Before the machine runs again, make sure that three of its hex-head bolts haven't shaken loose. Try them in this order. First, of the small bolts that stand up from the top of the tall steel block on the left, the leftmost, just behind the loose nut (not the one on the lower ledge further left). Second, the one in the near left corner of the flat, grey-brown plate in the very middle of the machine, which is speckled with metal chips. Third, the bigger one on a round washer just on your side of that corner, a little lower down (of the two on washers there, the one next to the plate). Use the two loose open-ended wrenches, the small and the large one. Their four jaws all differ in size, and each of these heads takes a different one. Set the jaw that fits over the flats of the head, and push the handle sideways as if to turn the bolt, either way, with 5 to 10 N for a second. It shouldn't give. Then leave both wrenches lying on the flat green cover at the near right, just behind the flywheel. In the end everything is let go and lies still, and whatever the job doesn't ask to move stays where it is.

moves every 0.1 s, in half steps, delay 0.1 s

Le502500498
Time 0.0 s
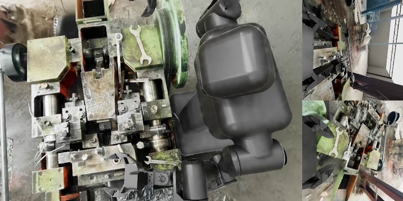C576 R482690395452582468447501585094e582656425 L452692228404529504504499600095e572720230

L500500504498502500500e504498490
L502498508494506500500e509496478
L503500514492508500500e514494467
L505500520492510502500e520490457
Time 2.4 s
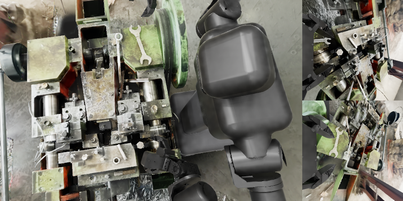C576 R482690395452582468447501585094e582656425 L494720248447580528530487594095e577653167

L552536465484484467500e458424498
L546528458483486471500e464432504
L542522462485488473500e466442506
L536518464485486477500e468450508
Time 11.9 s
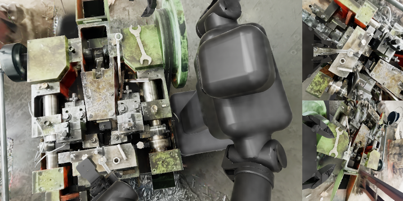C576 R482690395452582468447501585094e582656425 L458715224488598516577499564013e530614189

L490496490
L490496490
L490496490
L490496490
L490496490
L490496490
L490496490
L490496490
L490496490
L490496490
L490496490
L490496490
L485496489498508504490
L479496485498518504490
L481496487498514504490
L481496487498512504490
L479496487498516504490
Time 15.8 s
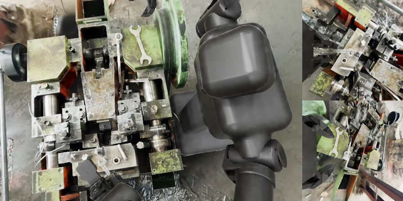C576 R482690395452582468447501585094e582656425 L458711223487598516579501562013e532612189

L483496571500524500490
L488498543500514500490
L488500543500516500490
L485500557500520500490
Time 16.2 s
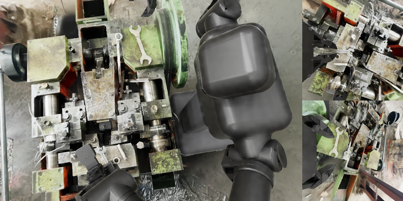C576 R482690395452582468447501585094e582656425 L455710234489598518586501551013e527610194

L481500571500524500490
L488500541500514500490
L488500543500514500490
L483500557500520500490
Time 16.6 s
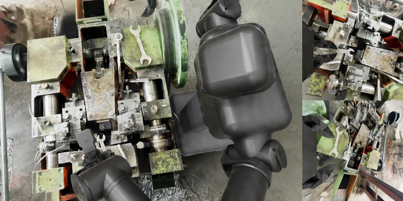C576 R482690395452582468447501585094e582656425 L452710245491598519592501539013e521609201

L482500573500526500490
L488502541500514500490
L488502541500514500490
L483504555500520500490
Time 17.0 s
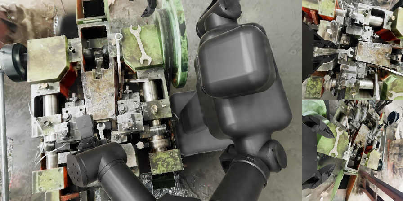C576 R482690395452582468447501585094e582656425 L449710256494598520597501525013e516610208

L482504573502524500490
L488504543500514500490
L488514539500514500490
L484526549500518500490
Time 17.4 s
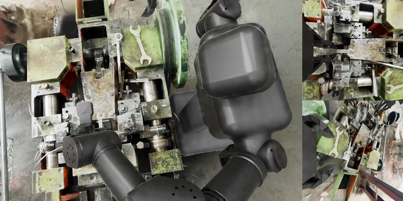C576 R482690395452582468447501585094e582656425 L446711268497598521599501512013e511612216

L485534563500522500490
L485538559500520500490
L485542555500518498490e470552534
L486544551500518498490e471558527
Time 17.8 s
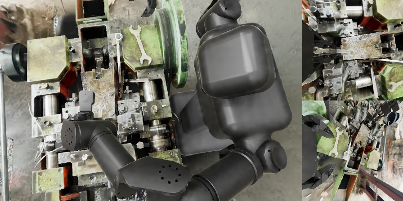C576 R482690395452582468447501585094e582656425 L442718279500598521600501497013e505617224

L494532536502510498490
L495528526502508500490
L491528522500508500490
L495532522500508500490
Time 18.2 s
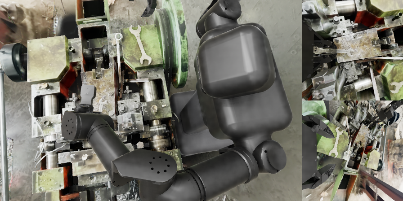C576 R482690395452582468447501585094e582656425 L440724287502597522599501488013e502626229

L495526516e490538504
L496522508498504500490e492538498
L499516514
L498512510502502498490
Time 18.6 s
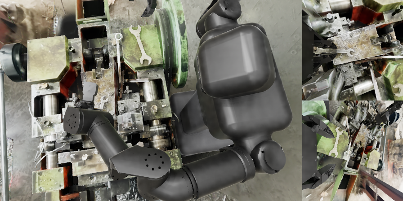C576 R482690395452582468447501585094e582656425 L440729291503598521599501484013e500632231

L498510508
L498510502
L500512500e498526492
L500512498e497528488
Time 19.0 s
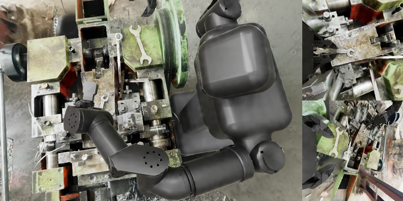C576 R482690395452582468447501585094e582656425 L439731292503598522599501483013e499635232

L504510502
L502504500
hold
L500502496
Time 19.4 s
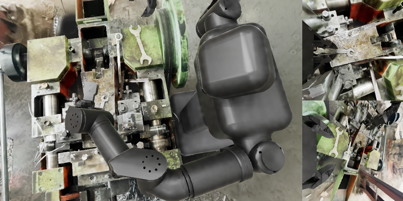C576 R482690395452582468447501585094e582656425 L439732292503597522599500483013e499638231

L500502496
L500502496
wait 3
L500502498498502500514
L500502498498502500514
L500500500500500500511
L502498504500500500505
hold
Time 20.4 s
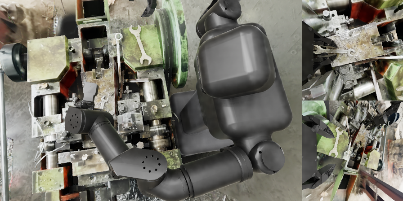C576 R482690395452582468447501585094e582656425 L439733291504598522599500483025e499638231

hold
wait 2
L500488500
L500476500
L498468500
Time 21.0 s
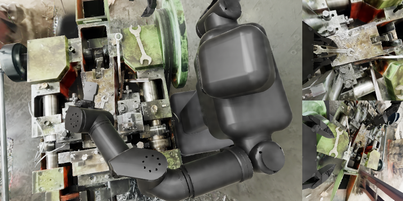C576 R482690395452582468447501585094e582656425 L439732292504598521598500482025e499637231

L496466498
L498478498e501500488
L498492498e501506488
L502502502
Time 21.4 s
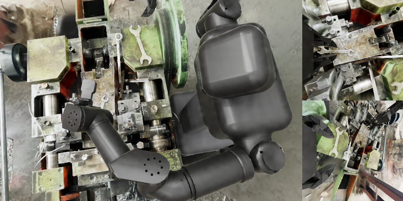C576 R482690395452582468447501585094e582656425 L439726292503598521598501482025e499635230

hold
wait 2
L495494474498500502500e503490486
L481470407492496504500e516464455
L469438321484490507500e536430418
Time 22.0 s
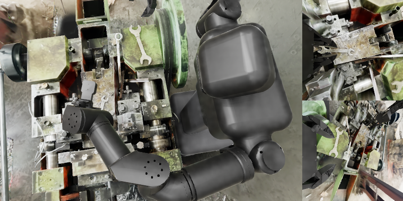C576 R482690395452582468447501585094e582656425 L439725288503598520598501482025e501633226

L476408257482484507500e563406391
L509392233486480505500e592398377
L546392243494476502500e616408376
L578406284504478498500e627430386
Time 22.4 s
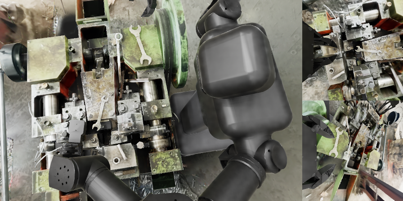C576 R482690395452582468447501585094e582656425 L438707240499599512600502494025e514617205

L590430339512482497500e624456406
L581456396516486499500e603478431
L554476447512492499500e564492459
L521492481e525498485
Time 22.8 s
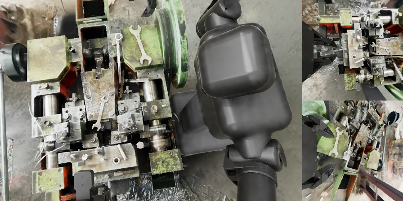C576 R482690395452582468447501585094e582656425 L454695211499598520600500506025e536609188

L506498496
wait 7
R498500500e496498502
R490498496500498500500e486494505
R480498493502494498500e473488511
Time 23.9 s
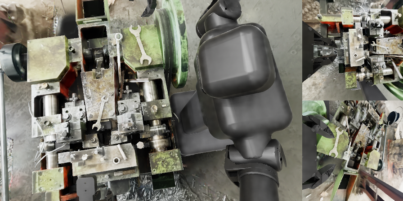C576 R481690395452582468447501585094e581656425 L456694210498598521600500506025e539608186

R469498489502492496500e457482516
R461500486502490496500e445476517
R455502480504488494500e433472517
R447502473504484492500e419468516
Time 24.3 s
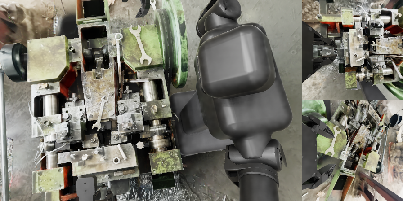C576 R474689392456583467441501581094e572652428 L456694210498598521600500506025e539608186

R440504465506484492500e406466513
R436510455506482492500e398464505
R431514445506480490500e390464495
R431520437507480488500e383464486
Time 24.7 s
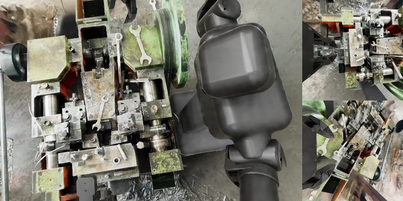C576 R461690384465587465431501573094e552645430 L456694210498598521600500506025e539608186

R432524427510480490500e379466474
R434530419510480490500e378470462
R438536411511480487500e375474448
R441544403513478487500e377478434
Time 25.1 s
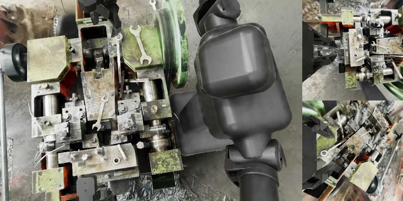C576 R447694368476591467421502562094e527638423 L456694210498598521600500506025e539608186

R449548396513478489500e384484424
R459552390513478489500e394488413
R466554387514480491500e403494405
R476556387514480491500e413500398
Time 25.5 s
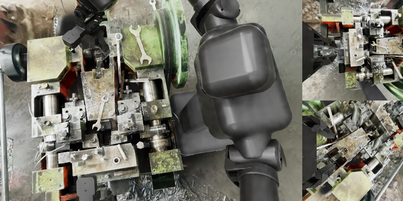C576 R436704345488596473412502548094e503635407 L456694210498598521600500506026e539608186

R484558387514480493500e425504394
R495558388514480495500e437508393
R501554392512480495500e449510392
R505552398512482497500e459512396
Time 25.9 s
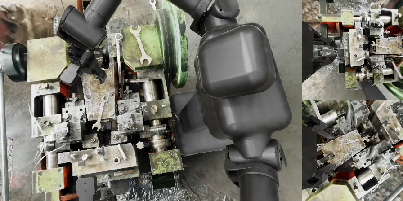C576 R434714321495598481406502535094e488635385 L456694210498598521600500506026e539608186

R512548407512484497500e469514401
R516544415510484498500e480514411
R516538425508486500500e486512423
R517532437506490500500e493512434
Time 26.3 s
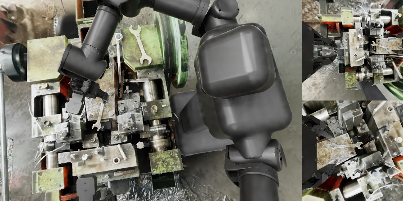C576 R436723301498599488403501523094e482638365 L456694210498598521600500506026e539608186

R516526451506492500500e495510446
R512520465504494500500e498508462
R507512480e499506478
R502506494e500504492
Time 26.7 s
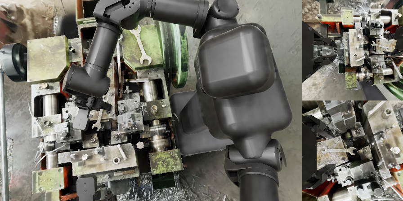C576 R439728292499600491402500517094e481639355 L456694210498598521600500506026e539608186

hold
hold
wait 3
R502502498500498500460
R502504496500498500460
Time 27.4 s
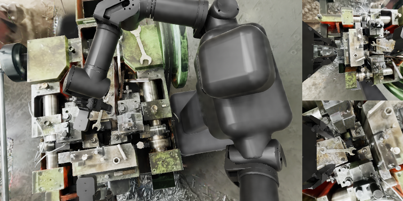C576 R439728291499600491402500517092e481640355 L456694210498598521600500506026e539608186

R502504494500498500460
R502506496500500500460
R500506500500500500473
R502508500500500500484e500492496
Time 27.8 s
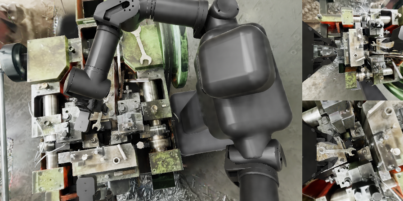C576 R439729291498600491401500517043e481640354 L456694210498598521600500506026e539608186

R500506500500500500493e500490494
R494502502
R496500500
R498504498
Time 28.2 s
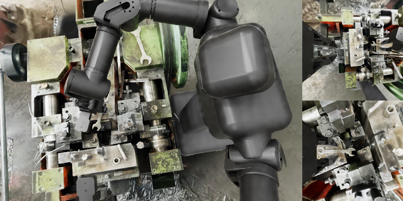C576 R440731291499600491401500517032e481639353 L456694210498598521600500506026e539608186

R498506500
R500508500
R498508500
R498506500
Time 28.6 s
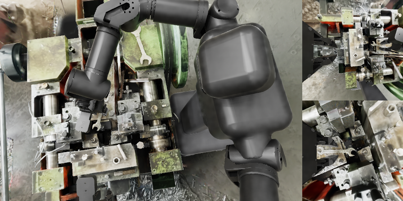C576 R439732291499600491401500517032e481640353 L456694210498598521600500506026e539608186

R500506500
R500506500
R500504500
hold
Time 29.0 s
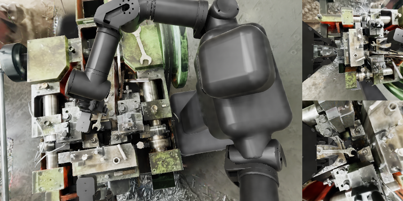C576 R439733291499600491401500517032e481641353 L456694210498598521600500506026e539608186

hold
hold
R498502500500500500468
R500502500500500500468
R500502500500500500478
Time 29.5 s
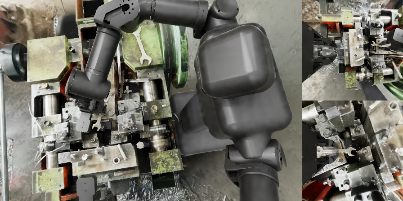C576 R439733291498600491401500517018e481641353 L456694210498598521600500506026e539608186

R500502500500500500487
R502502500500500500487
R502502500500500500487
hold
hold
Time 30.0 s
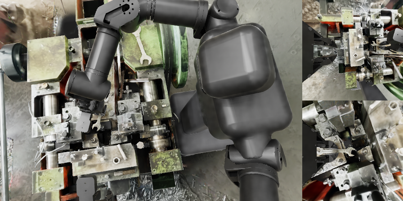C576 R439733291498600491401500517014e481640353 L456694210498598521600500506026e539608186

R500488500
R500474500
R509450512
R513434523
R515430525
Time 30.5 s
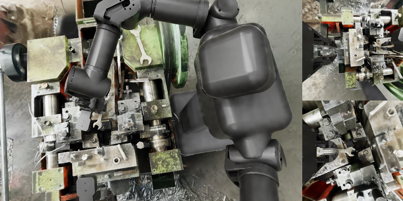C576 R441728293500600492401501517014e481637355 L456694210498598521600500506026e539608186

R517430525e512442533
R507456514e509456518
R492480506
R498498502
